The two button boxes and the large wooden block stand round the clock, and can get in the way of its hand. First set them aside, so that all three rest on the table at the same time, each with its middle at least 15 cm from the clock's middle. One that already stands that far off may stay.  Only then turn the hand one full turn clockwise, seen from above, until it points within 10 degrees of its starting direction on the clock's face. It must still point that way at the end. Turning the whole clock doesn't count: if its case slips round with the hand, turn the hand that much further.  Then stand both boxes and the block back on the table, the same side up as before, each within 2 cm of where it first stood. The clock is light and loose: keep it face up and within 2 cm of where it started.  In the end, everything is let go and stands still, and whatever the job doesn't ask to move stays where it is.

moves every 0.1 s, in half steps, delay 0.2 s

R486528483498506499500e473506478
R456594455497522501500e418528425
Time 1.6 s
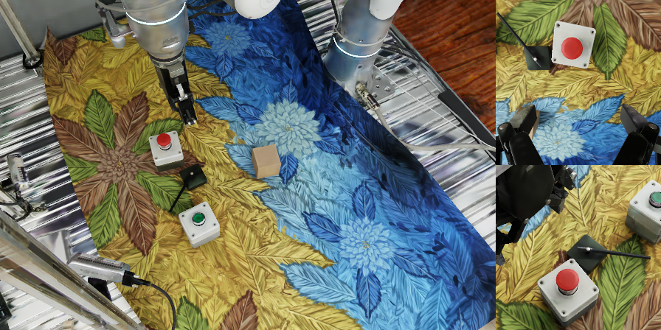C563 R467708385502600502546500411091e551556436

R437652448499532502500e382552374
R457648474504524500500e401554377
R485586503508510498500e449534431
R496528507
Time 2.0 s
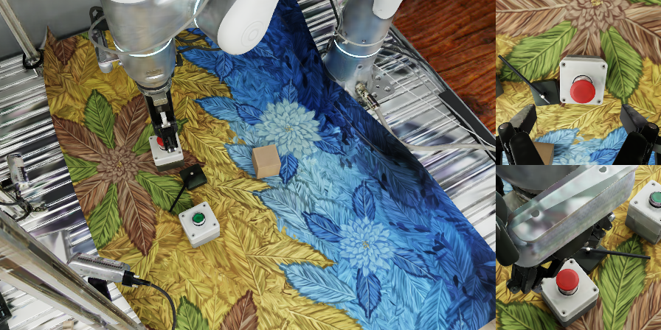C563 R457728377500600499531499405091e542559427

R494502499
hold
hold
hold
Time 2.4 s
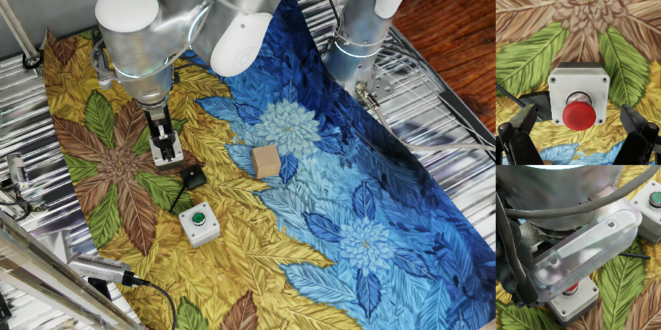C563 R456732377500600501530501405091e537563420

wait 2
R500510500
R500520500
R500526500
R501524503
R503522504
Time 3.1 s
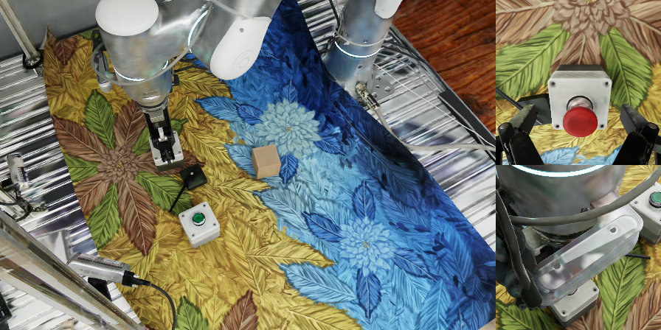C563 R456734377500600501530501405091e535564419

R501520503
R504514502
R504512502500500500491
R502512501500500500491
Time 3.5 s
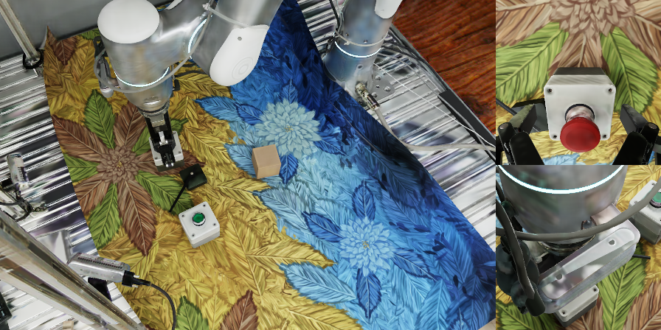C563 R456738377501600501530501405091e533565417

R502508501500500500460
R502502501500500500460
R500500500500500500460
R500500500500500500460
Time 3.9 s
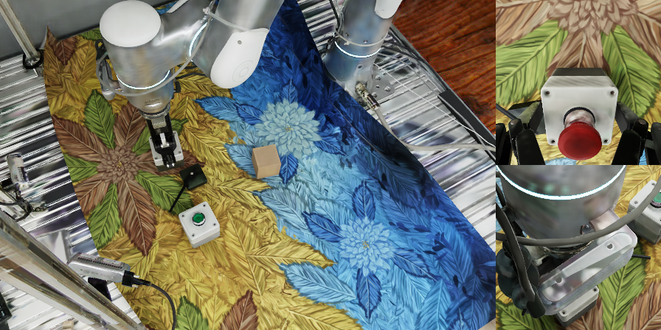C563 R456739377500600501530501405071e533566416

R500494500500500500460
R502488501500500500460
R501478507
R499472511
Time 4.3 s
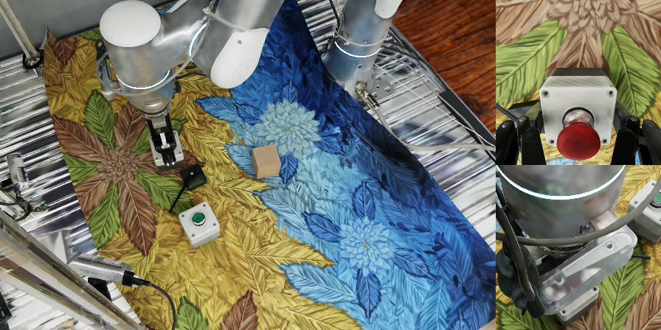C563 R457738378501600502530501405071e534565417

R497474514
R495484509
R497492505
R498496504
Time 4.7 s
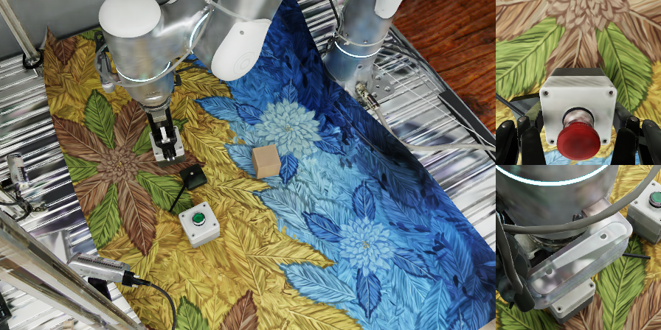C563 R457735379501600501530501405071e535563419

R498496504
R497496501
R497498501
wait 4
R501498544e506492519
R506498626e516480550
R515502656e521478557
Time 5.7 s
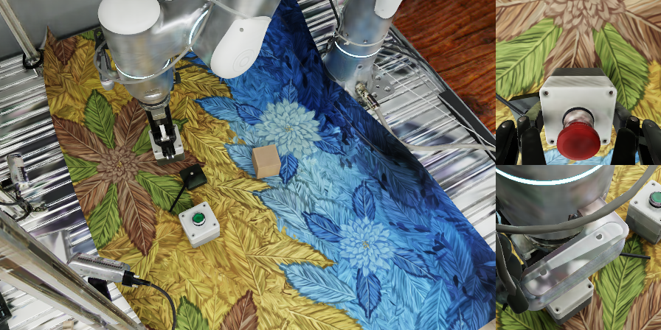C563 R456734381500600501532501405071e536562422

R516504604501508498490e515488535
R510504535
hold
hold
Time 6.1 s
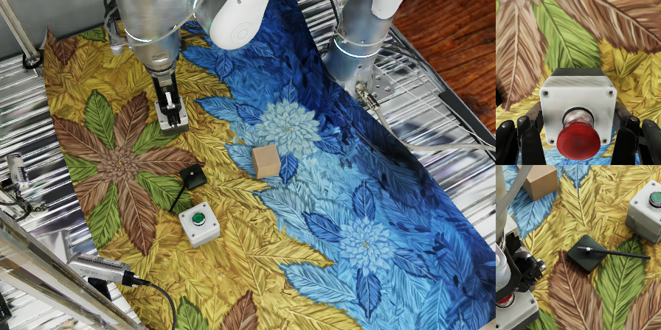C563 R458734401500600501530501405071e538560428

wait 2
R503512504
R502522508
R508526511
R507522508
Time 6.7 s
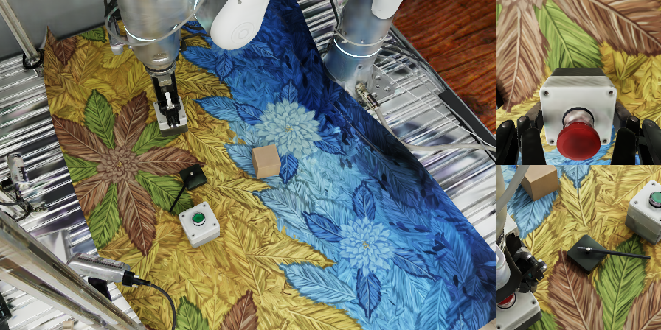C563 R457735401499600500530500405071e538560427

R504516505
R503508504501500498520
R502504501501500498520
R500490500500500500520
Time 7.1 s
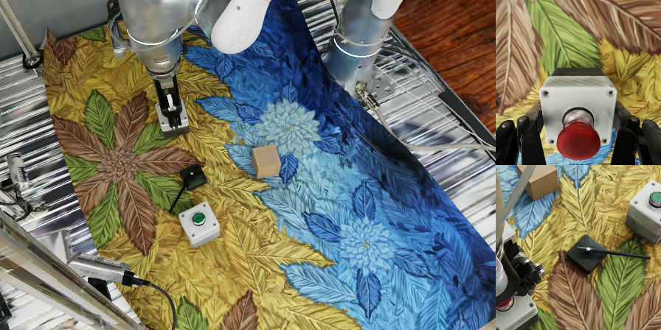C563 R458738402500600501530501405071e536561426

R502478501500500500514
R500468500
R498466499
R496472498
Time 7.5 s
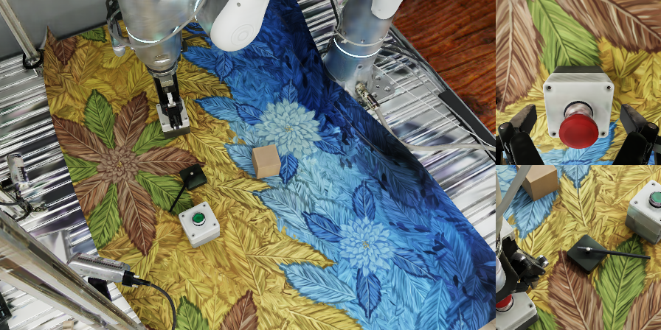C563 R459735402501600501530501405091e538560428

R496472498
R499472502
R496468500
R496466500
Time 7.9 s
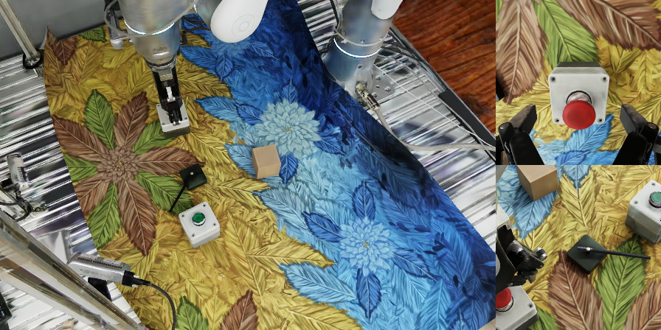C563 R459730402501600501531501405091e542558431

R496470500
R496470500
R497470501
R496478500
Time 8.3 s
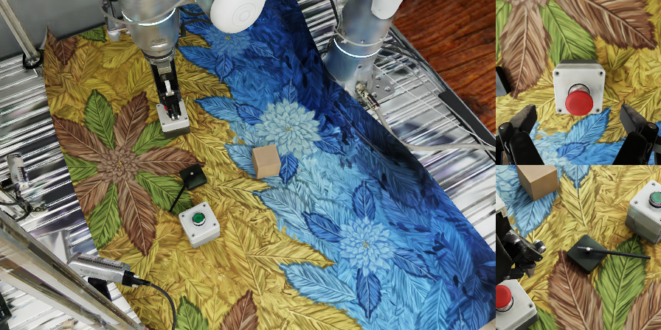C563 R459724402501600501531501405091e546557433

R496490500
hold
hold
hold
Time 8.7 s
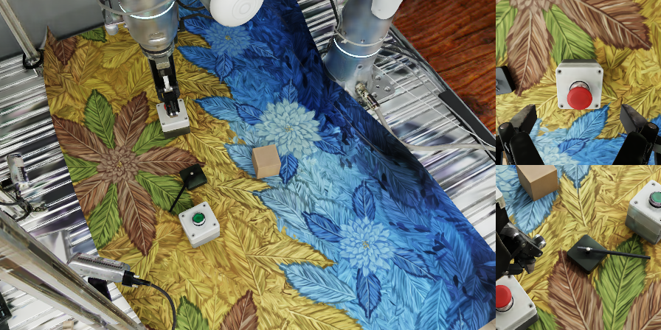C563 R458722402500600501531501405091e547556434

R499504461502498501500e490504485
R507512353502488501500e468518450
R540526219502474501500e447534405
R542522277500474500500e461528426
R585530248499470497500e464536412
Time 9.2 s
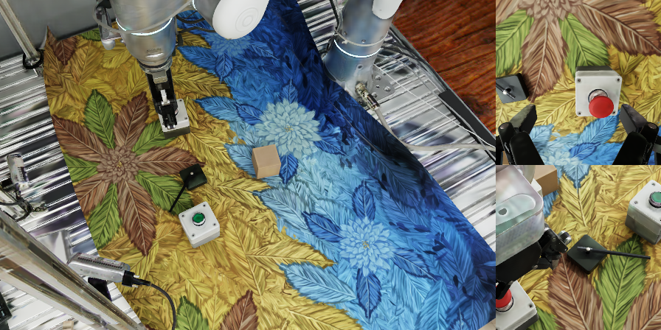C563 R458723379499600503532503405091e544559427

R612538240499480497500e466544399
R599528294495478497500e479534425
R583520372496484495500e492522452
R530512453e495512477
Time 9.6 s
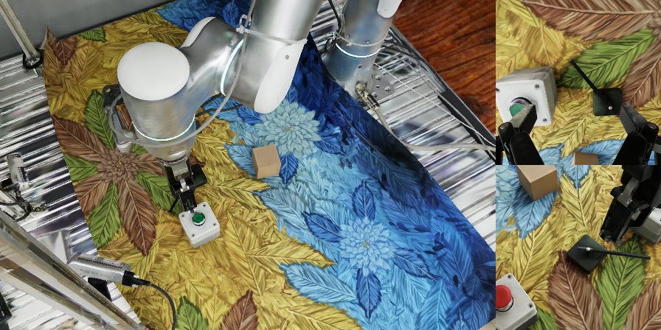C563 R476728334499600501547501412091e538564413

R516506475
R506502494
R503502499
R503504499
